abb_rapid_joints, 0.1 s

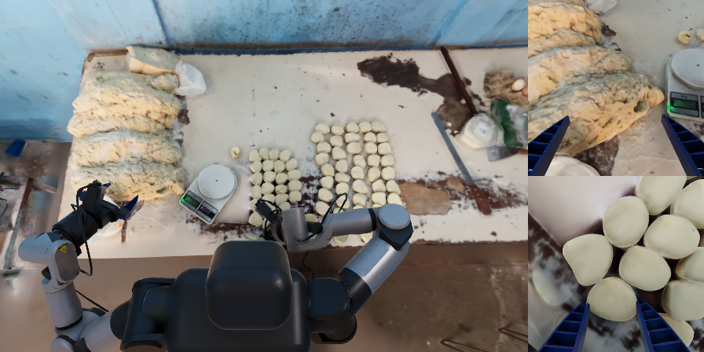R joints -68 -64 75 -144 126 -72 144, 261 -89 14, 24 24 -94, 71 -71 0, 48. L joints 19 51 55 -124 -89 -77 -65, 338 409 186, 74 -31 -60, -39 -92 -1, 102. Camera 67 -46 1144, 33 -2 -95, -1 -100 2
T_ROB_R: MoveAbsJ [-68.2,-64.2,74.7,-143.7,126.2,-72.4,144.4], vmax, fine, tool0;
T_ROB_R: g_MoveTo 47.7;
T_ROB_L: MoveAbsJ [19.2,50.8,55.3,-124.1,-88.6,-77.5,-64.8], vmax, fine, tool0;
T_ROB_L: g_MoveTo 102.2;

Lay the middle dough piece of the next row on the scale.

T_ROB_R: MoveAbsJ [-70.2,-65.3,72.7,-145.0,122.5,-73.3,144.6], vmax, fine, tool0;
T_ROB_R: g_MoveTo 45.3;
